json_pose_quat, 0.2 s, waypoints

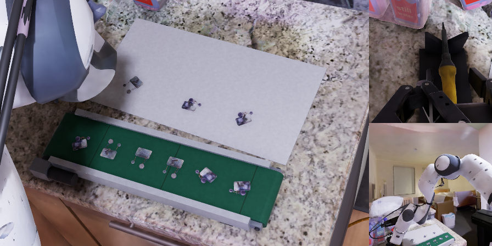R 662 211 49, 67 1 -75, 4 -100 3, 52. Camera 9 -204 863, 51 19 -84, 10 -98 -16
{"arm": {"position": [0.662, 0.211, 0.049], "rotation": [0.007, 0.934, 0.025, 0.357], "gripper": 0.052}}

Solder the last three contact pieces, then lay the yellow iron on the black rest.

{"arm": {"position": [0.672, 0.216, 0.041], "rotation": [-0.006, 0.934, 0.016, 0.358]}}
